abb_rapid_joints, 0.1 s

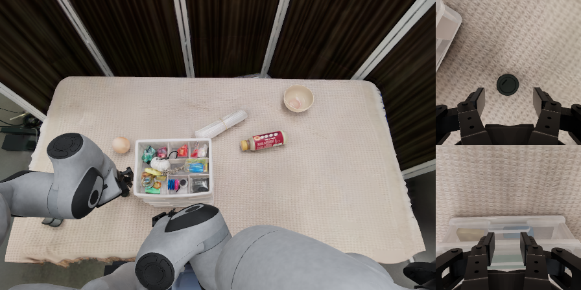R joints 62 -3 -3 -159 -61 159 -111, 215 94 99, 38 4 -92, -3 100 3, 30. L joints -8 -9 21 -170 16 156 100, 295 305 68, -8 3 -100, -54 84 7, 54. Camera 144 -26 842, 37 1 -93, 1 -100 -1
T_ROB_R: MoveAbsJ [61.7,-3.4,-2.9,-159.0,-60.8,159.4,-110.8], vmax, fine, tool0;
T_ROB_R: g_MoveTo 29.9;
T_ROB_L: MoveAbsJ [-7.5,-9.5,20.5,-170.3,15.9,156.3,99.9], vmax, fine, tool0;
T_ROB_L: g_MoveTo 54.0;

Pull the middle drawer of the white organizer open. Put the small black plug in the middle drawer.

T_ROB_R: MoveAbsJ [60.8,0.1,-3.5,-156.7,-62.0,160.5,-110.7], vmax, fine, tool0;
T_ROB_R: g_MoveTo 30.2;
T_ROB_L: MoveAbsJ [-9.1,-4.0,21.1,-170.4,12.5,161.1,101.5], vmax, fine, tool0;
